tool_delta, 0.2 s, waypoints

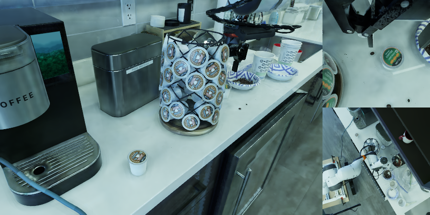R 248 325 751, -1 100 0, 89 1 45, 76. Camera 426, 1 54 84, 100 -2 0

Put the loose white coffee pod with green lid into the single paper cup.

R493502526500500500492
